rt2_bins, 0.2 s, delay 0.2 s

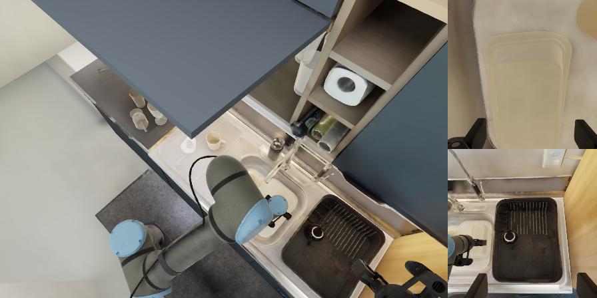R 375 -315 612, 46 2 -89, 0 -100 -1, 88. L 531 -34 12, 24 0 -97, 3 100 0, 87. Camera 133 -41 1290, 32 30 -90, 68 -73 0

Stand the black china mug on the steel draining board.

0 128 128 128 128 128 128 0 131 126 141 129 128 139 0
